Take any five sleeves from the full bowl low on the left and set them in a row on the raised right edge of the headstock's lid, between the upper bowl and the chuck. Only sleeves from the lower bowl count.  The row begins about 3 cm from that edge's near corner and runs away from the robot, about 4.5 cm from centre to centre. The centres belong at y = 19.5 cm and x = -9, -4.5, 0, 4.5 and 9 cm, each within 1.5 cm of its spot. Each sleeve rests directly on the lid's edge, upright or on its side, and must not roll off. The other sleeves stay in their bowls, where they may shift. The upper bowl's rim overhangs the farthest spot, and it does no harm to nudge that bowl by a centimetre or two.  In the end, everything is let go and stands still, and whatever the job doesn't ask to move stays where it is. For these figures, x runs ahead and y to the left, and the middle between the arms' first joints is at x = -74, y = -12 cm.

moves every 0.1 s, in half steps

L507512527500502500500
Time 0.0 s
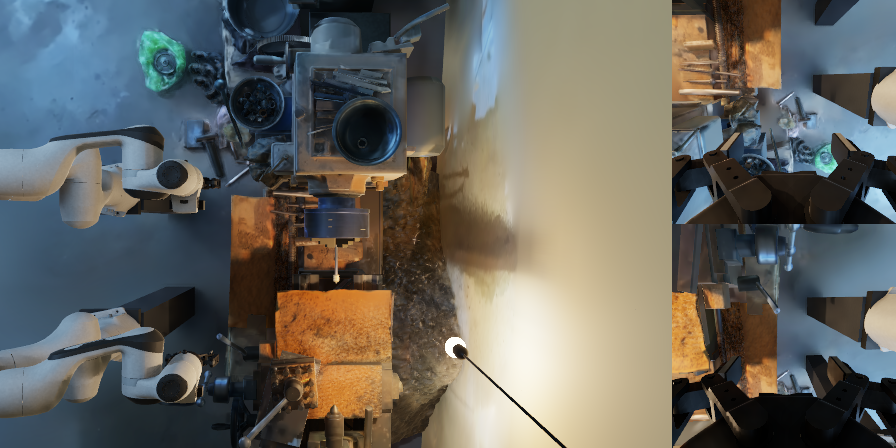C592 R406917152495600501400495502085e292829153 L408916278496600499400496502085e292829279

L514524554500504500500
L515528560
L520538576504512499500
L522544583506518499500
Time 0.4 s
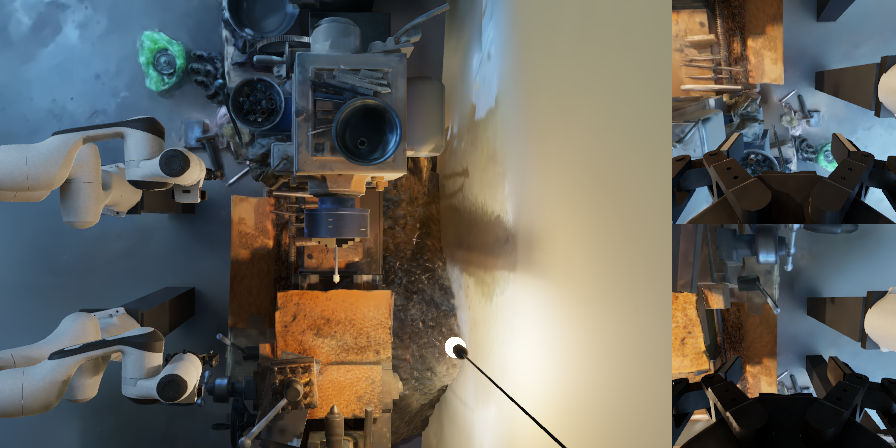C592 R406917152495600501400495502085e292829153 L410918286497600499400498504085e294828279

L523550589506524499500
L517542568504518499500
L517542570506522499500
L518544576507530497500
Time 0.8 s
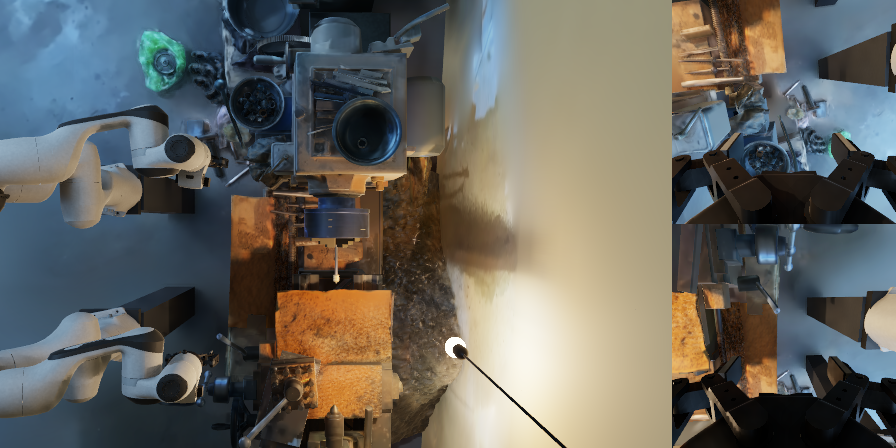C592 R406917152495600501400495502085e292829153 L413922297499600501401499514085e299826280

L520546582507534497500
L521550588507536497500
L521552590507536497500
L520550586507536497500
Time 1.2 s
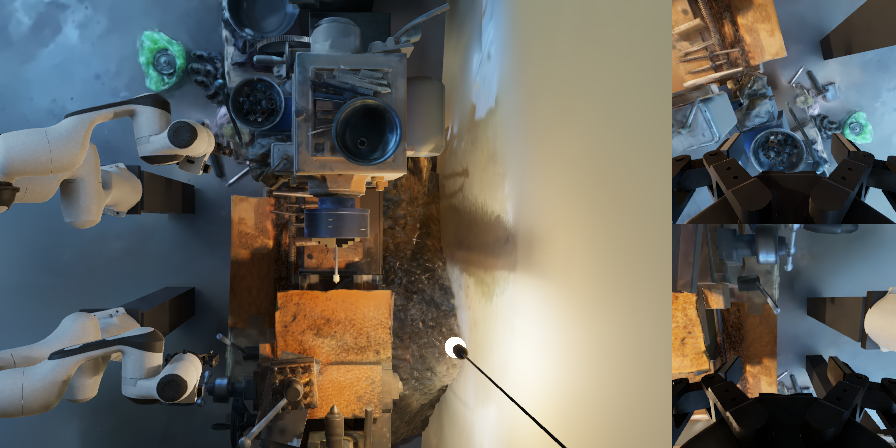C592 R406917152495600501400495502085e292829153 L417928309503600503405501530085e304825282

L521552588510536498500
L521554588510538498500
L522554585510536498500
L522558585510538498500
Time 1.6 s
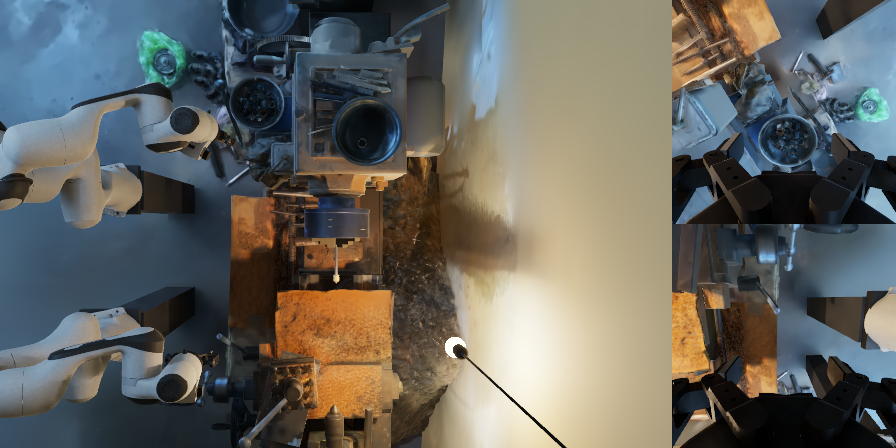C592 R406917152495600501400495502085e292829153 L420934320506600506412503547085e311823284

L525562587510538498500
L524560583510536498500
L525566581510538498500
L527572578510538498500
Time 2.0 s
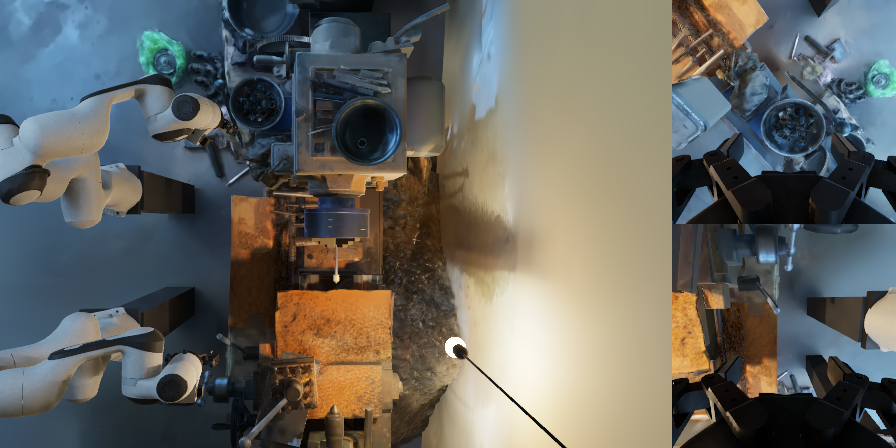C592 R406917152495600501400495502085e292829153 L422942332511599508421504562085e320822287

L527572570510538498500
L528578564508536499500
L532584559508538499500
L531584555508536499500
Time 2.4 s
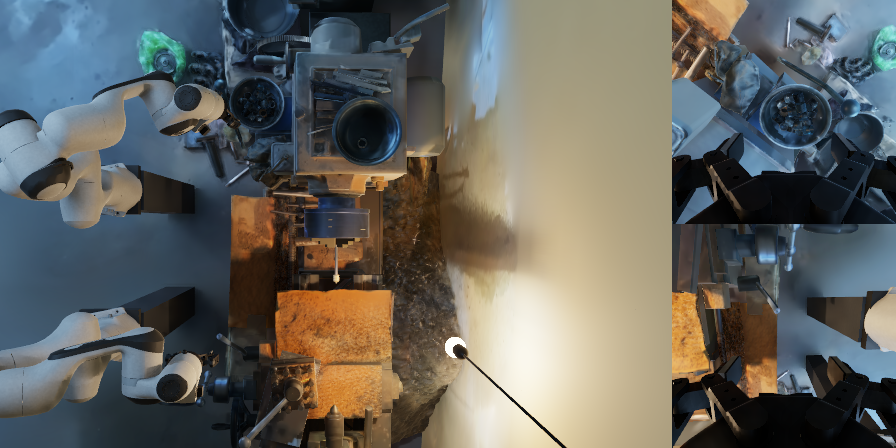C592 R406917152495600501400495502085e292829153 L425952340515598509434503575085e333823289

L529590556508536499500
L526594554510536500500
L525596554512534500500
L524600550512532500500
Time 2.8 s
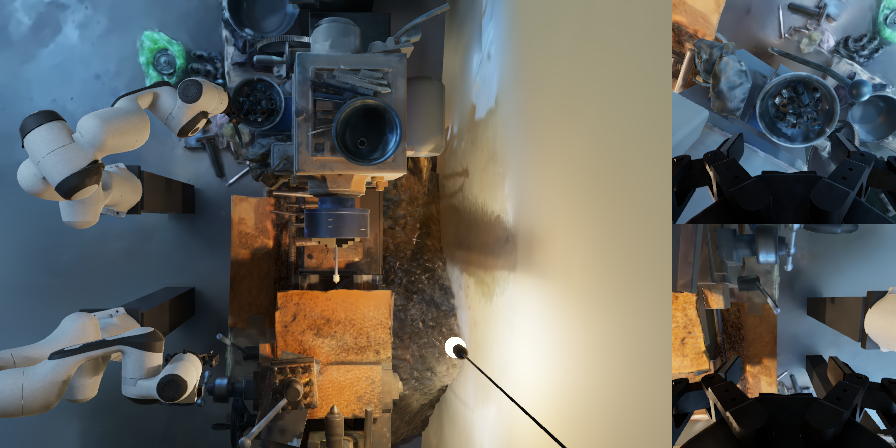C592 R406917152495600501400495502085e292829153 L428963346520598509448503585085e349826290

L522600543511526502500
L518594539506522501500
L515582536504516501500e549544588
L511558528502512500500
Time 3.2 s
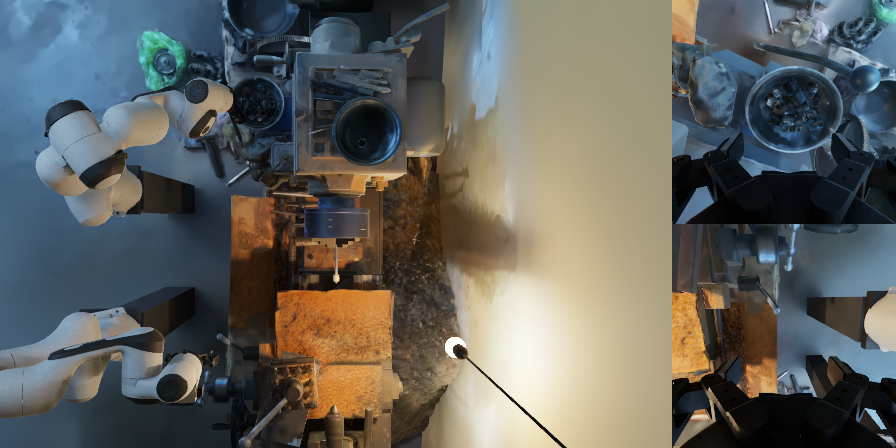C592 R406917152495600501400495502085e292829153 L430975351520597510457500590085e360831297

L510548522502508500500
L513542514502506498500
L514538508502506500500
L511538506
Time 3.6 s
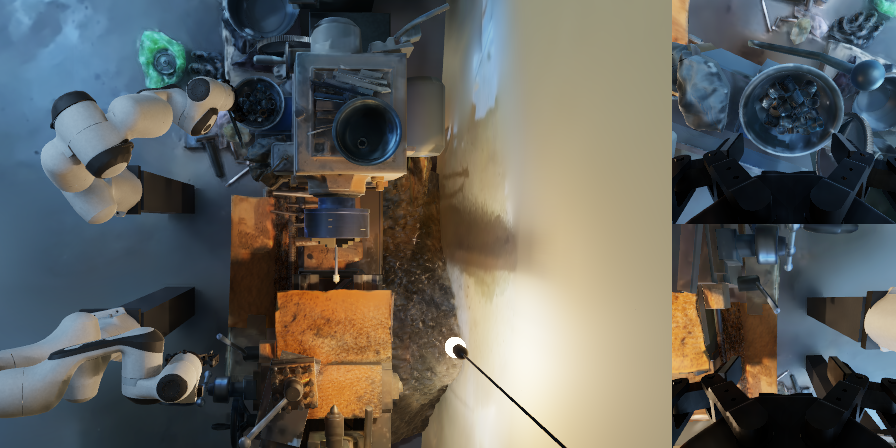C592 R406917152495600501400495502085e292829153 L431979352521597510459500591085e362834303

L508536509e511522545
L508534511e505522548
L505532513
L504532511500500498500
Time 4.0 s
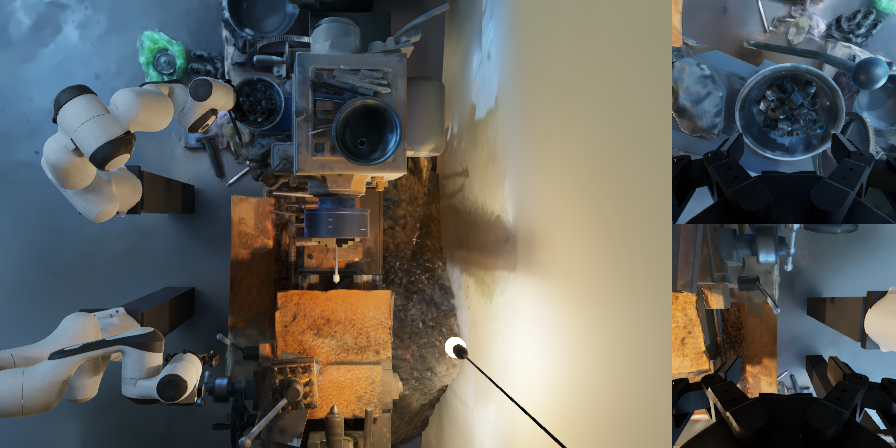C592 R406917152495600501400495502085e292829153 L431982353521597510461498592085e362836307

L507526505
L508520500
L508516500
L508512500
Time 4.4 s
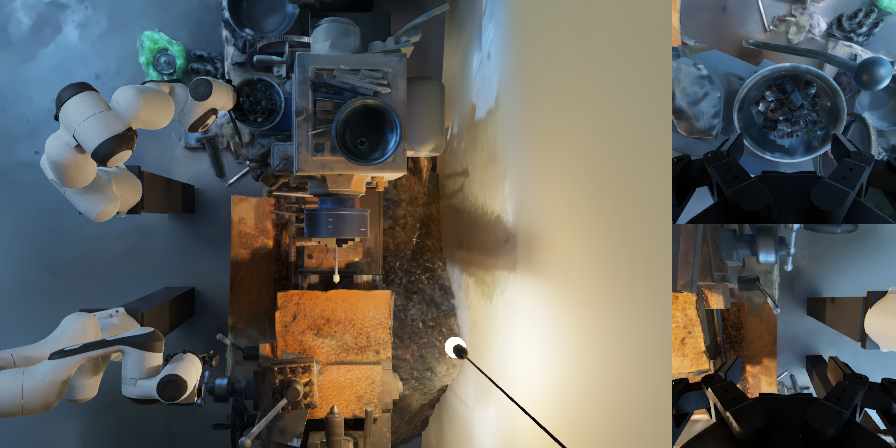C592 R406917152495600501400495502085e292829153 L431984354521597510461499592085e363837309

L507510503
L504510501
L504510501
L502508502
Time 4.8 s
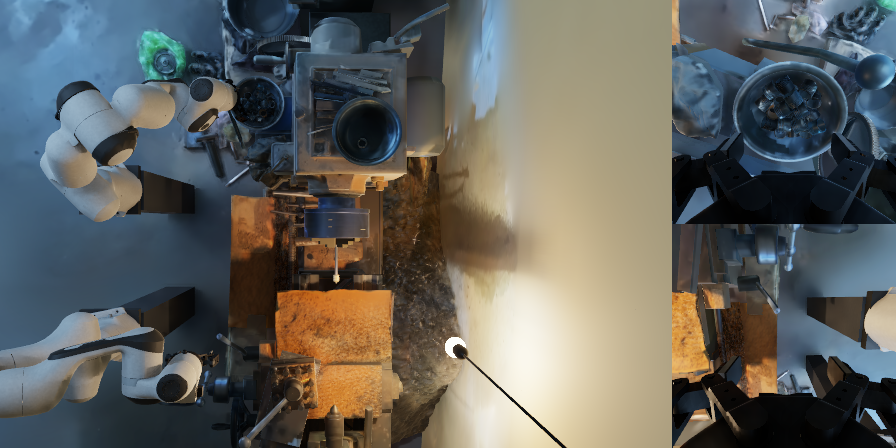C592 R406917152495600501400495502085e292829153 L432985354521597510461499592085e363838310

L502506502
hold
hold
hold
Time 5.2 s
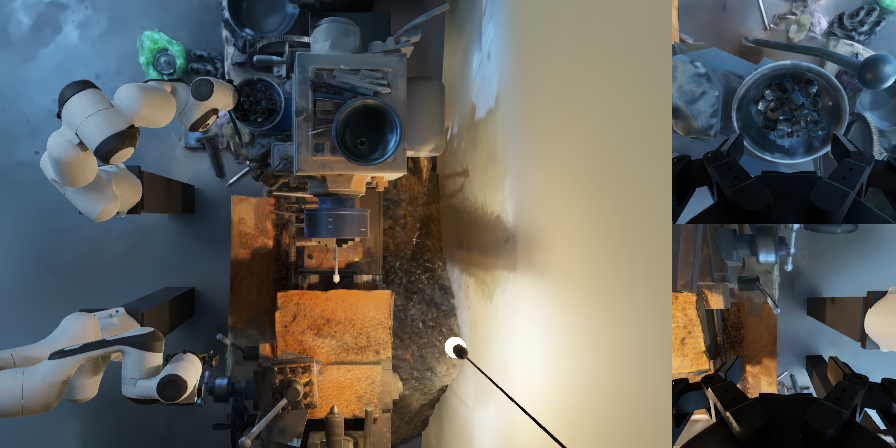C592 R406917152495600501400495502085e292829153 L432986354522597510461499592085e364839311

hold
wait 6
L510518512498506509460
L523536524495512517460
L523538524493512518461
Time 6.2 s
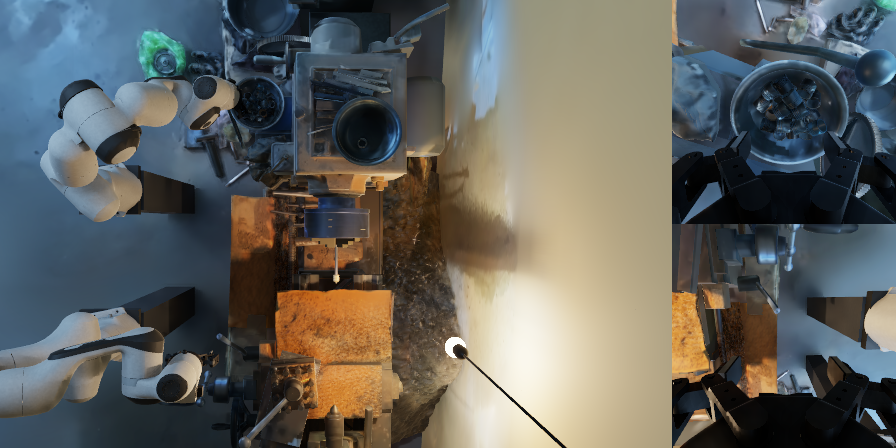C592 R406917152495600501400495502085e292829153 L433987355519598509464499593067e365840312

L530546529492514522470e533542536
L530548527492516524479e532546541
L526548528492516524488
L521538525494510520500
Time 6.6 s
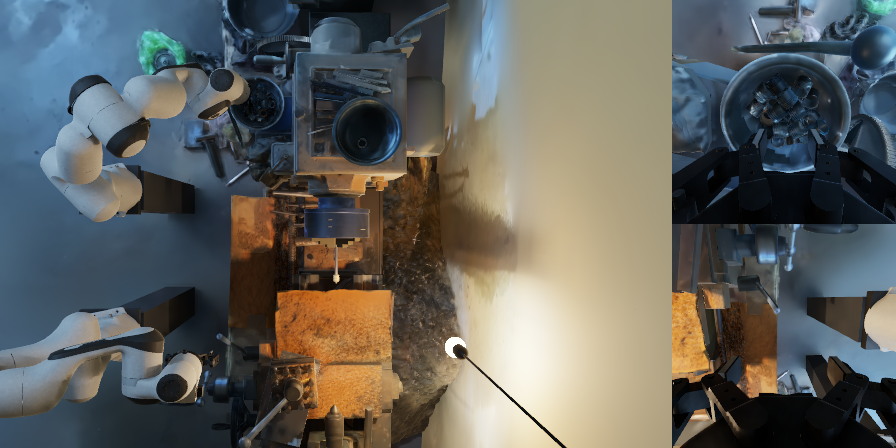C592 R406917152495600501400495502085e292829153 L437993359510599505472498596041e369845316

L518534521493508516500
L516530517494506513500e514534532
L513526514494506513500e510530531
L513524514494506511500
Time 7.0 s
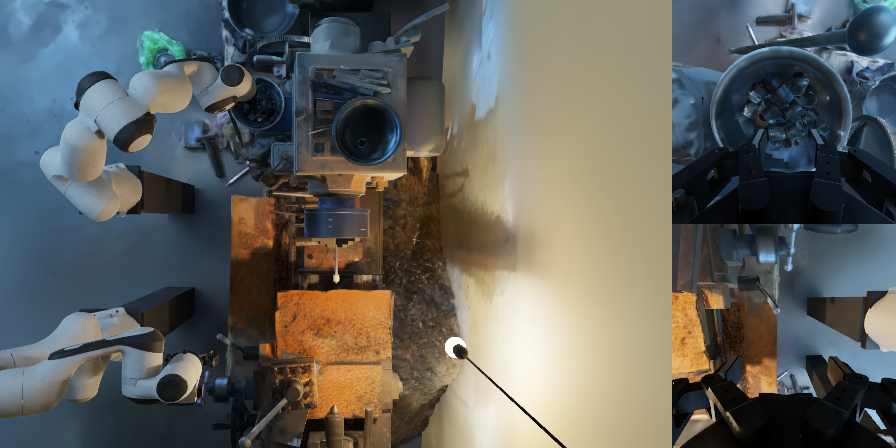C592 R406917152495600501400495502085e292829153 L439996361505600503475498597041e371849319

L512522512496504511500
L512520512496504509500
L512520508496504511500e506526523
L509516506496504509500e502522524
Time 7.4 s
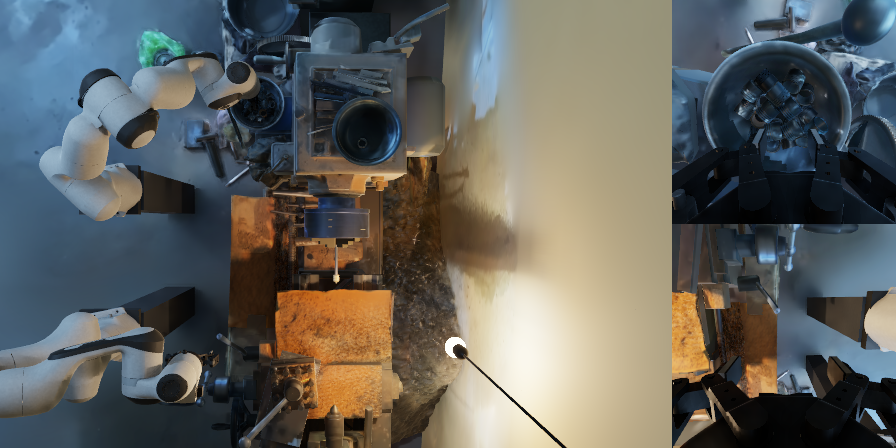C592 R406917152495600501400495502085e292829153 L440998363502600502477498597041e372852322

L507512505495502507500
L503508504497500505500
L500506500
L500504498
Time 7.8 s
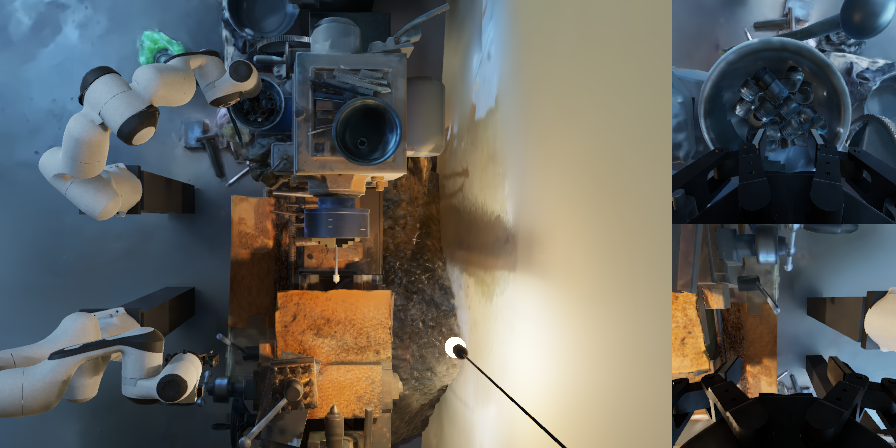C592 R406917152495600501400495502085e292829153 L441999363501600502478499597041e372853324

L499502496
hold
hold
hold
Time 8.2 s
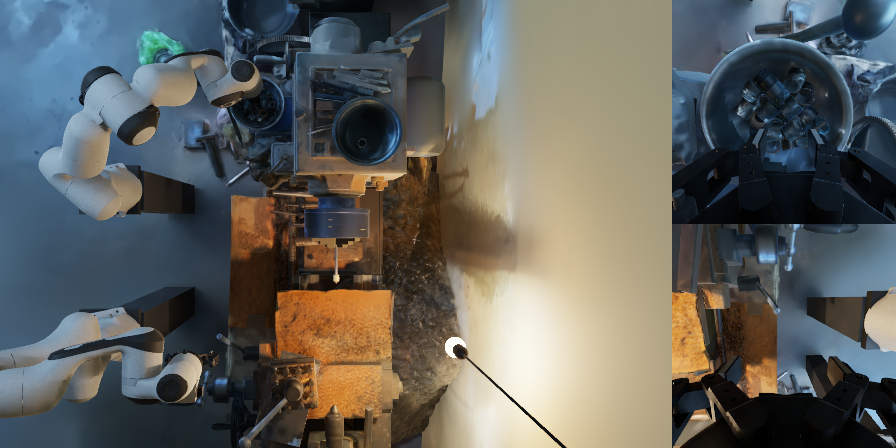C592 R406917152495600501400495502085e292829153 L441999363500600501478499598041e372853324

hold
hold
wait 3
L493506503498486500500
L487512508496472499500
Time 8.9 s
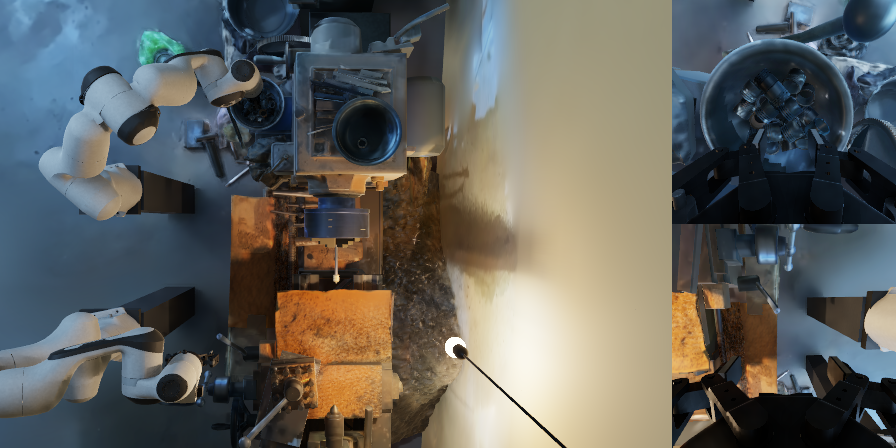C592 R406917152495600501400495502085e292829153 L441999363499600500475499597041e372854324

L485516509495460497500
L485518509493454495500
L489518506493450493500
L493518505495448493500
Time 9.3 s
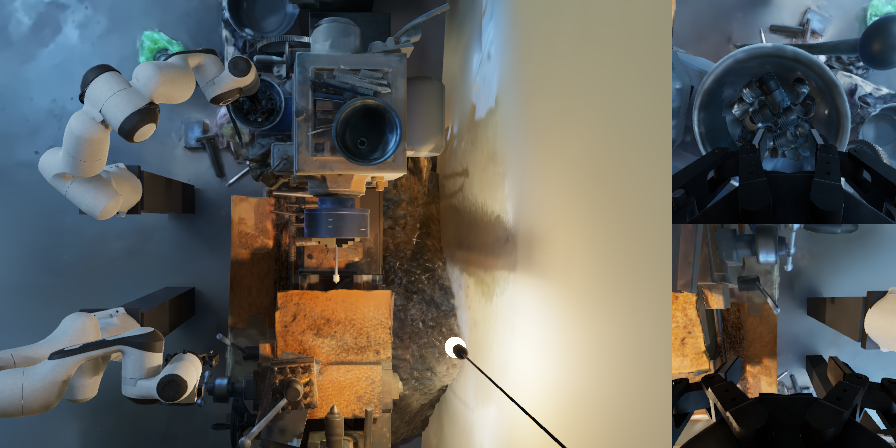C592 R406917152495600501400495502085e292829153 L438999364499600497454502589041e371855326

L497518505497446493500
L497520505497446493500
L499522504496446491500
L499522504496446491500
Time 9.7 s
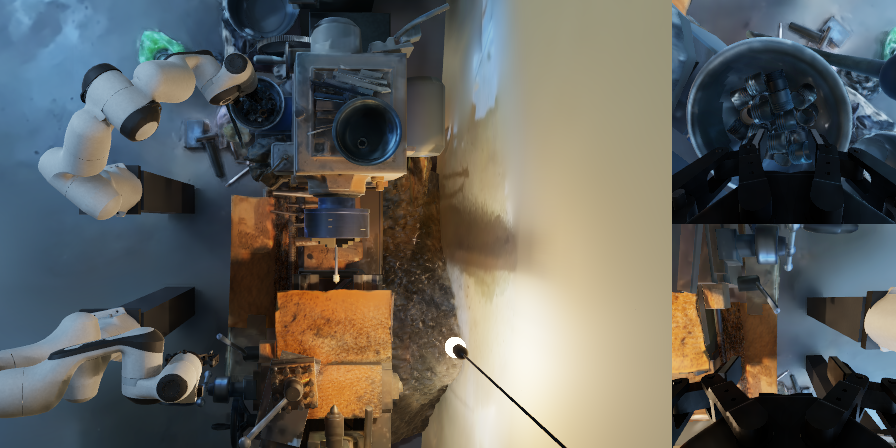C592 R406917152495600501400495502085e292829153 L437999365502600494433506574041e372856327

L500526502499458492500
L500530502501470494500
L502528502501482496500
L504526501503490495500
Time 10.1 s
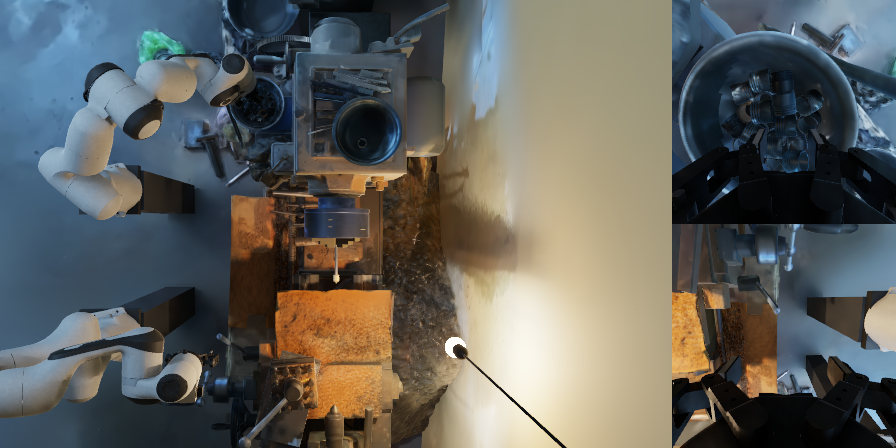C592 R406917152495600501400495502085e292829153 L436999365504600493423507564041e373859328

L507524503503494495500
L509522504503494495500
L509518506503496495500
L509518506505496495500
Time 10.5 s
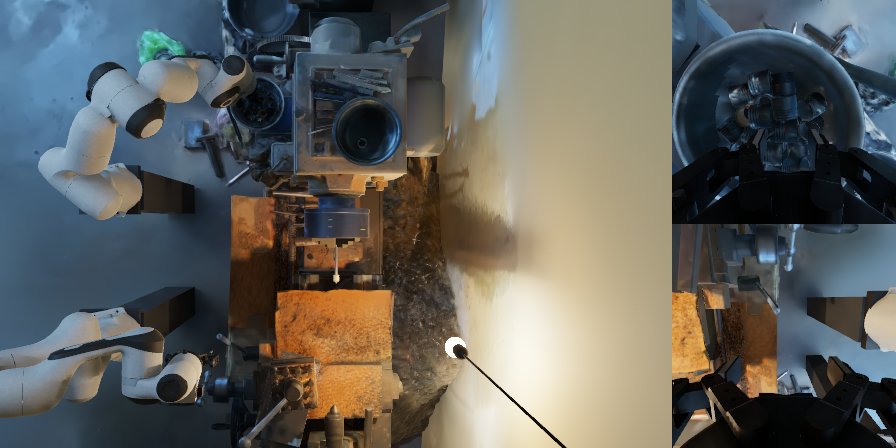C592 R406917152495600501400495502085e292829153 L436999364504600492423508563041e374860329

L509518506505496495500
L507516507505496495500
L507510507504496497500
L508506509504496497500
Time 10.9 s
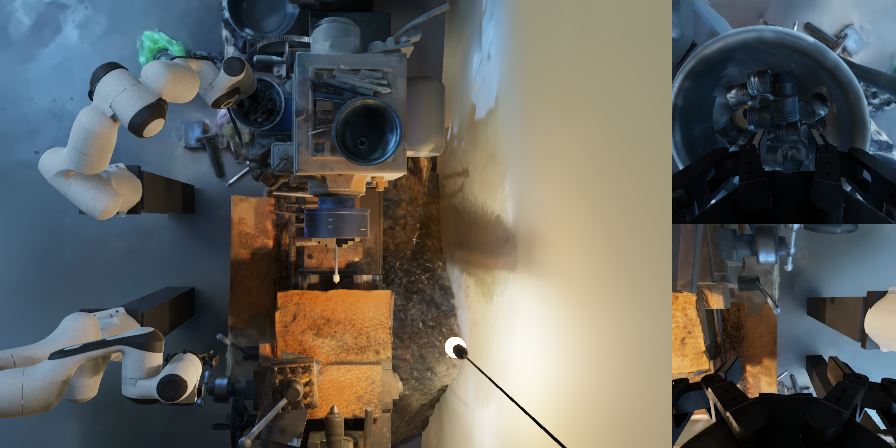C592 R406917152495600501400495502085e292829153 L437999364504600493423508563041e375862329

L508502509504496497500
L505502507504496497500
L505502505
L505502503
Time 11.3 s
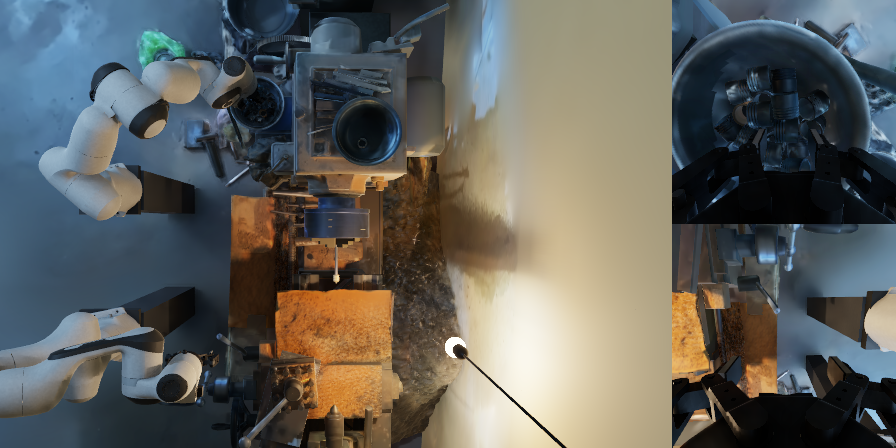C592 R406917152495600501400495502085e292829153 L437999365505600493422508562041e375862329

L503502504
L500500502
hold
hold
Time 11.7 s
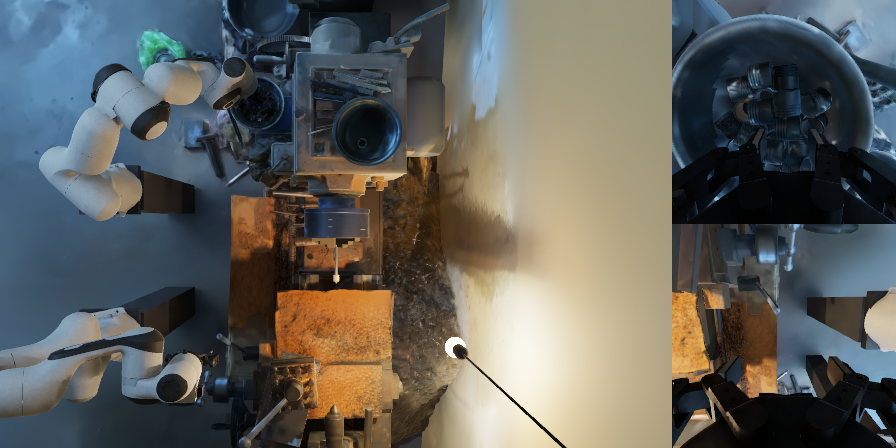C592 R406917152495600501400495502085e292829153 L438999365505600494421508561041e376862328

hold
hold
hold
hold
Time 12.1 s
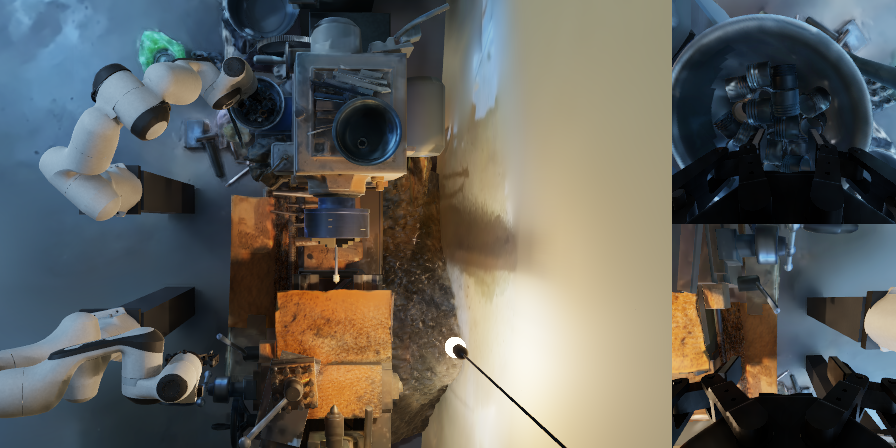C592 R406917152495600501400495502085e292829153 L438999365505600494422508562041e376862328

L498500498500500498460
L498500498500500498460
L497500496500500500463
L497500496500500500472
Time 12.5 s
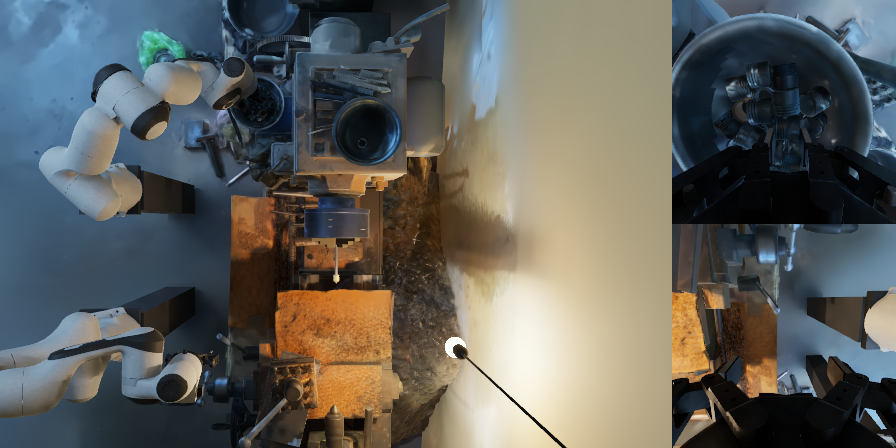C592 R406917152495600501400495502085e292829153 L438999365506600495422508562024e376862328

L497500496500500500476
L497500496500500500476
L498500498500500500476
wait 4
L498492498
L496484499
L496470499
L496456501
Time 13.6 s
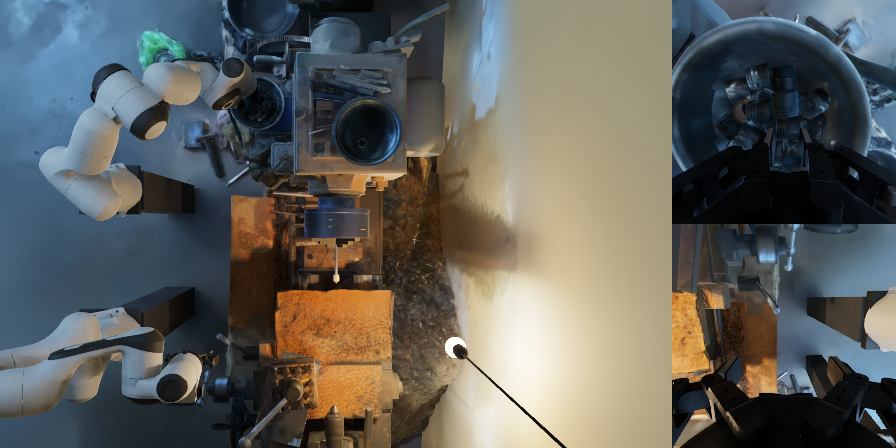C592 R406917152495600501400495502085e292829153 L437999365506600495422508562024e375861328

L505430503504500497490
L509408504507500495490
L518386501513500492490
L524372499514498489490
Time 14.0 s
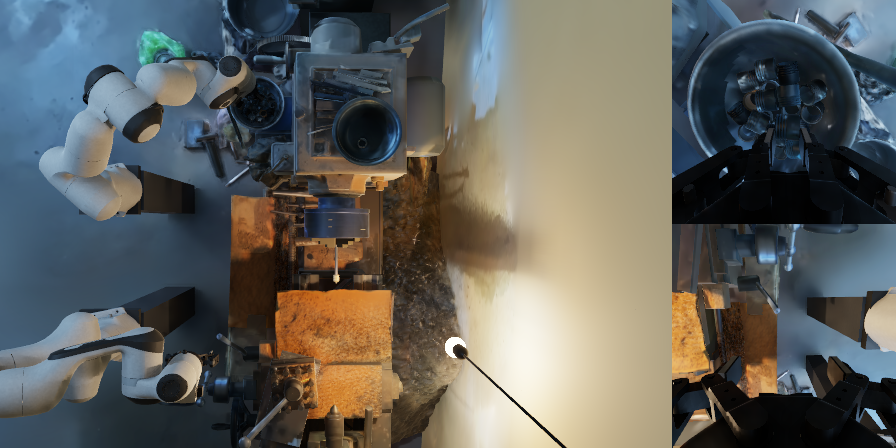C592 R406917152495600501400495502085e292829153 L439999366509600498422508563024e373855325

L520400496513498492490
L511434494507496495490
L505464493
L501484494
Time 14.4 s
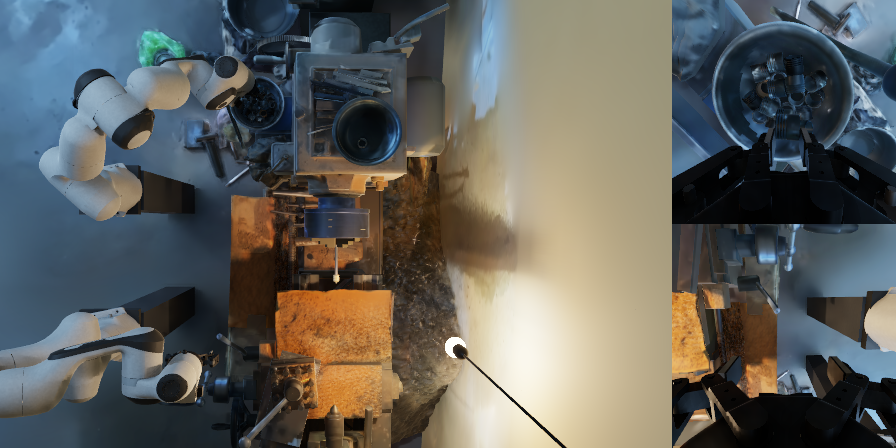C592 R406917152495600501400495502085e292829153 L441994366512599502423508563024e370849321

L504490497
L506490499
L508488500
L506488501
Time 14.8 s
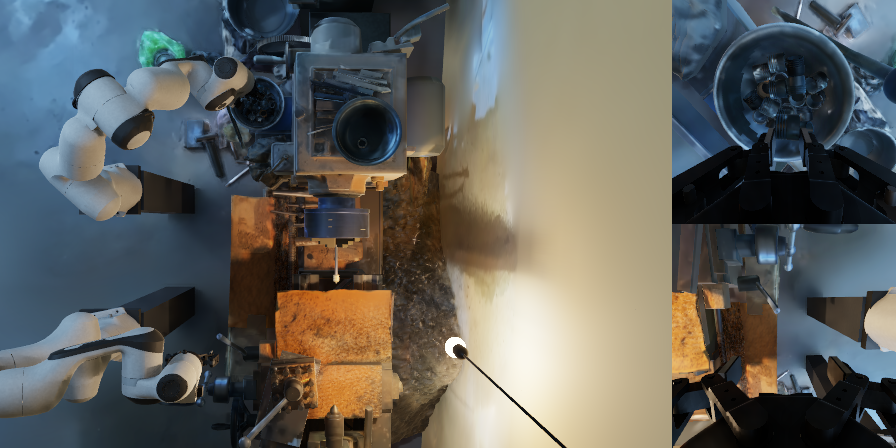C592 R406917152495600501400495502085e292829153 L441994365513599502422509562024e370849320

L504492501
L500496500
hold
L496502501
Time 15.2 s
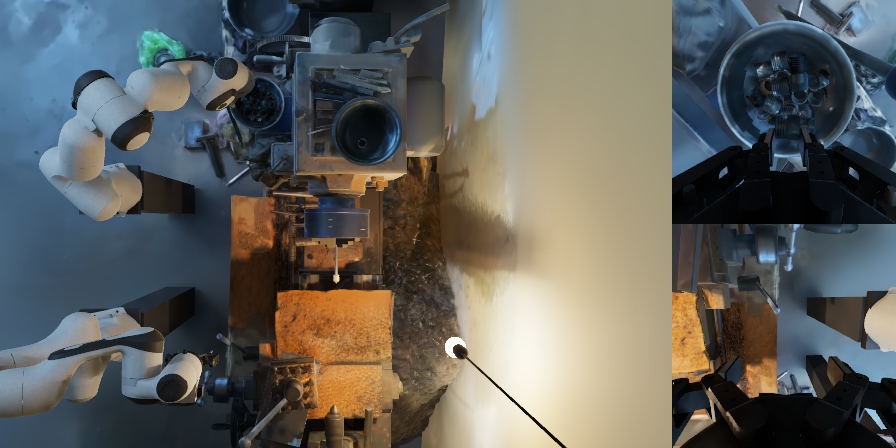C592 R406917152495600501400495502085e292829153 L442993365513599503422509562024e369848320

L496502501
hold
hold
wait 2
L500462490
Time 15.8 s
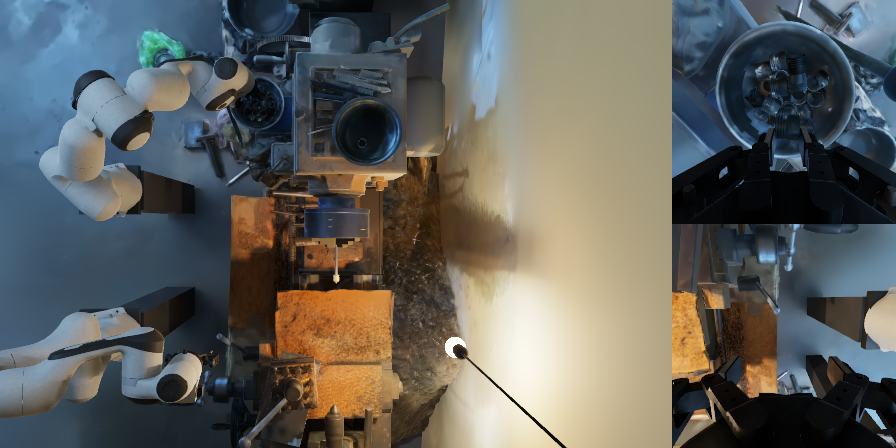C592 R406917152495600501400495502085e292829153 L441993365513599503422509561024e369847319

L500424480502502502490
L501384463504500499490
L503358449506498499490
L500348435507496497490
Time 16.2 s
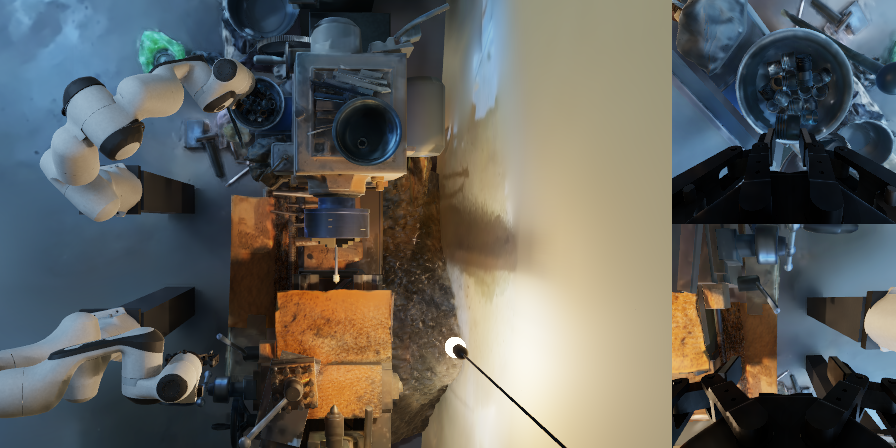C592 R406917152495600501400495502085e292829153 L444979362514599505422508562024e364840312

L498348427511496496490
L499356419513494495490
L498364415515494495490
L500372413520494496490
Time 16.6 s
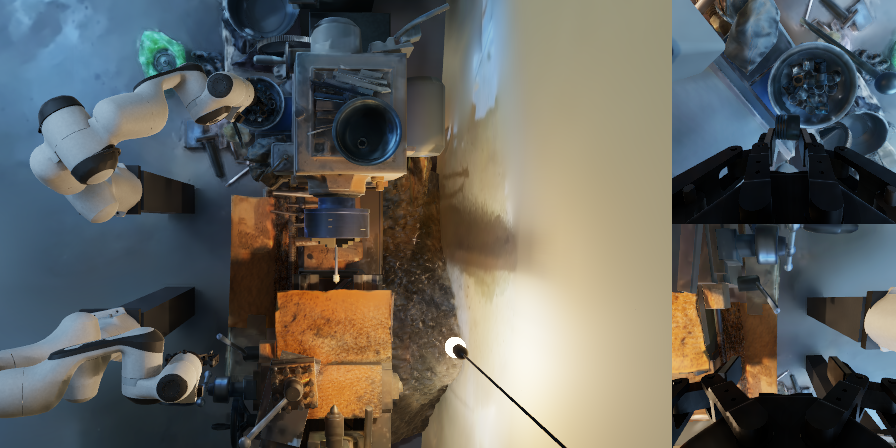C592 R406917152495600501400495502085e292829153 L447957350519598511420508560024e354829297

L502378412522494496490
L504380412522494496490
L506382413521494494490
L508382413523494494490
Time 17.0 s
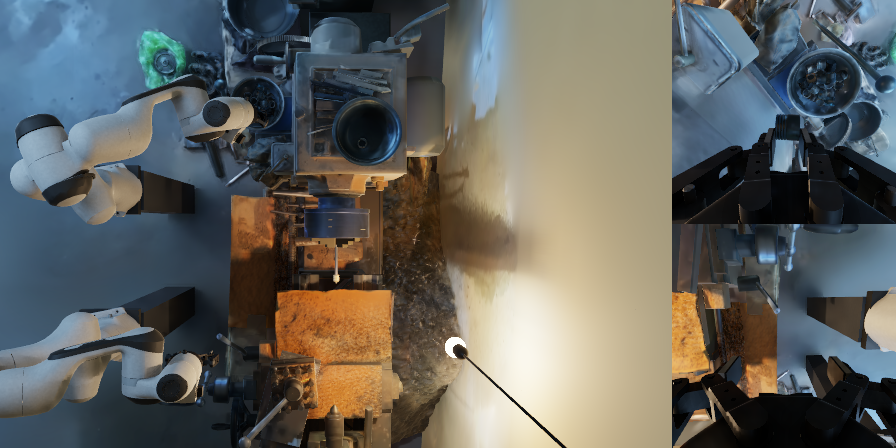C592 R406917152495600501400495502085e292829153 L450941337522596520419506558024e344824286

L508382415523494494490
L510382415523494494490
L513382416525494493490
L519384419526492495490
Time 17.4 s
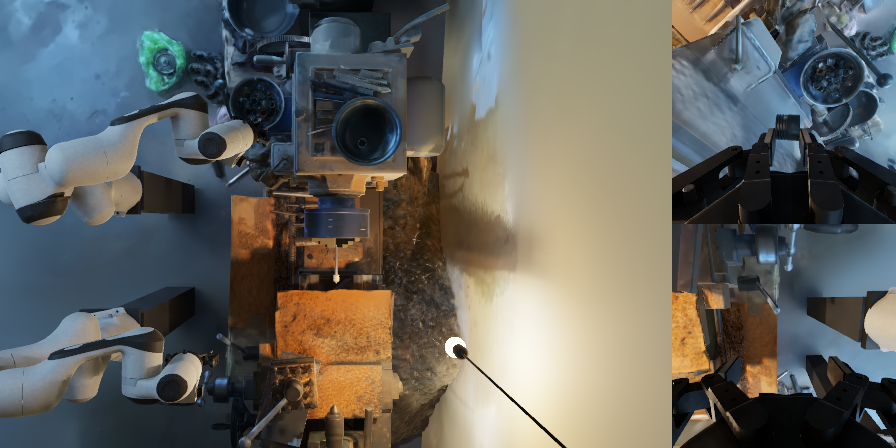C592 R406917152495600501400495502085e292829153 L454922320526592530417505556024e332822275

L530386421526492495490
L551390423525492493490
L569394426525492493490
L580416440523492494490
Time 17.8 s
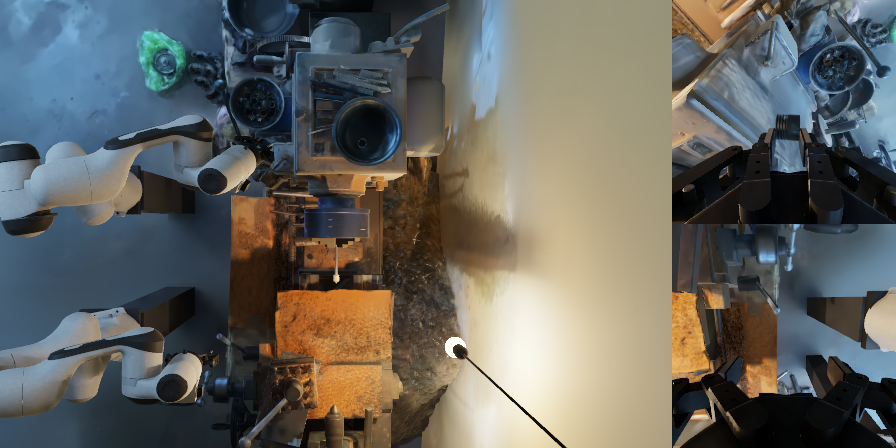C592 R406917152495600501400495502085e292829153 L459906306529587540416503554024e327822269

L587434453521492494490
L593452464517494495490
L576474484512494498490
L583484488512494498490
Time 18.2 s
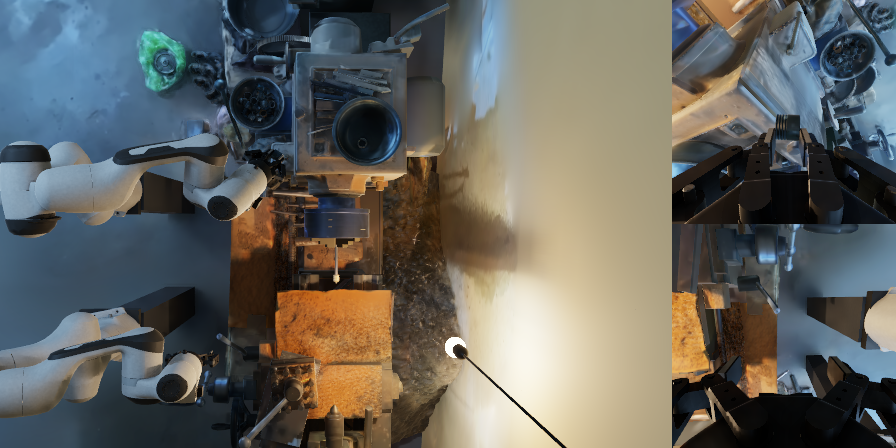C592 R406917152495600501400495502085e292829153 L468898298530583547415502552024e332822270

L594486490512494498490
L607484484514494497490
L592488489512496498490
L598494492509496496490
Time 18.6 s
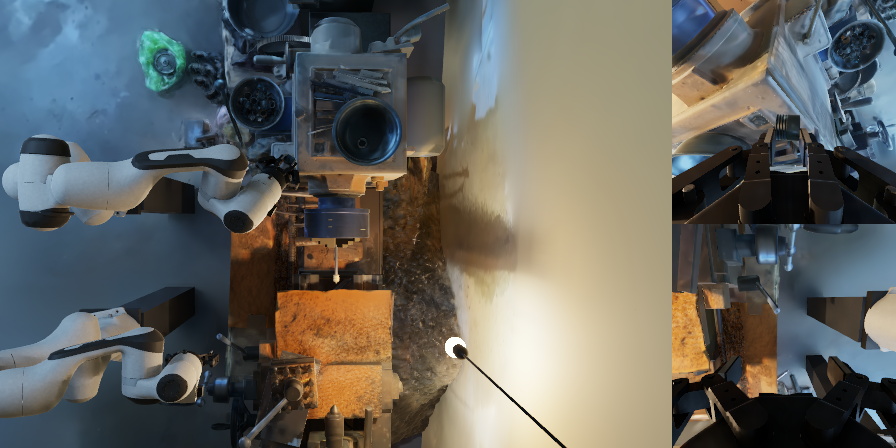C592 R406917152495600501400495502085e292829153 L477896294531580552414500551024e341823274

L605498494511494496490
L617498492513494493490
L599500494509496494490
L602506493507496495490
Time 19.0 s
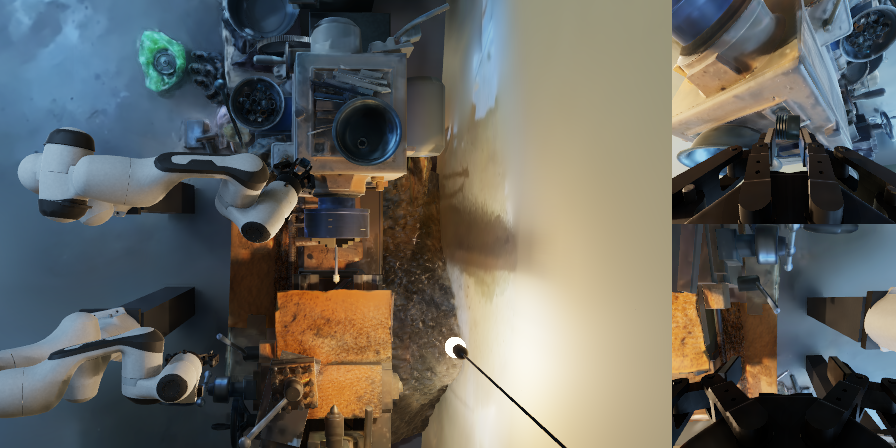C592 R406917152495600501400495502085e292829153 L488896292532576556413499550024e353826278

L607506496507494497490
L617506494509494494490
L599506496507494495490e601550518
L603510497505496495490e604558511
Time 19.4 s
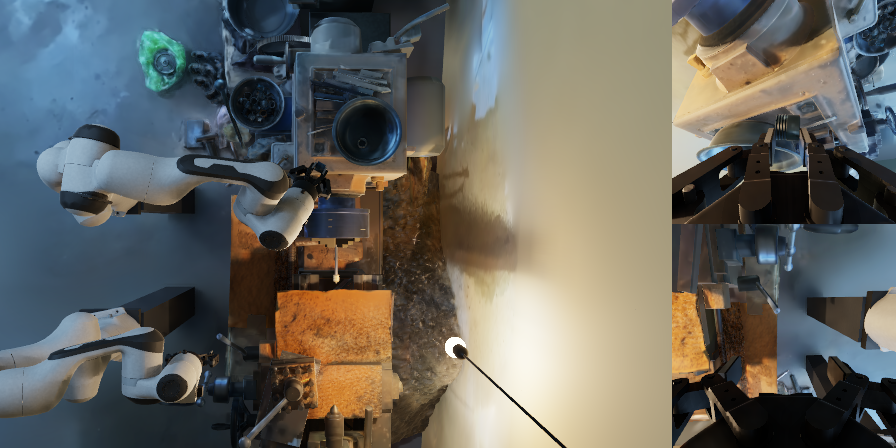C592 R406917152495600501400495502085e292829153 L499897289532574559413499549024e364831281

L608508500507494497490
L618506500507494497490
L600504503506494497490
L605512505506496497490
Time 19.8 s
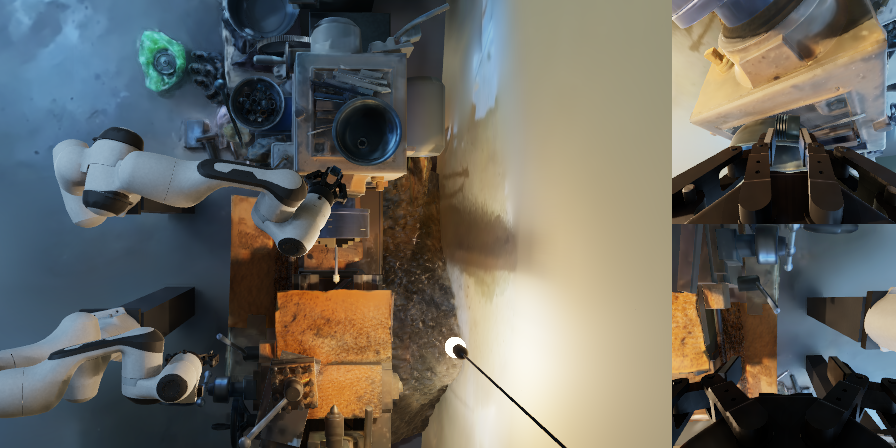C592 R406917152495600501400495502085e292829153 L509898286532573560413499548024e374837281

L608514510504496497490
L616514511506496497490
L598512514
L586524526
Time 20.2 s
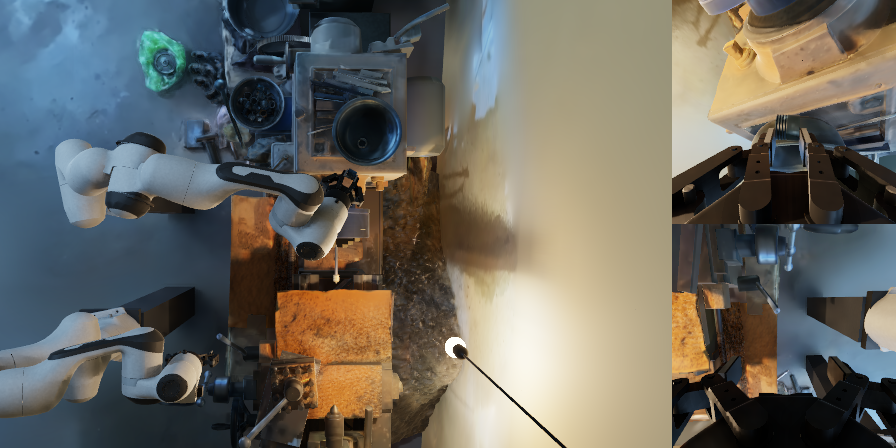C592 R406917152495600501400495502085e292829153 L522900284533572561412500548024e385847279

L572530537
L565530545
L558528546
L546518538
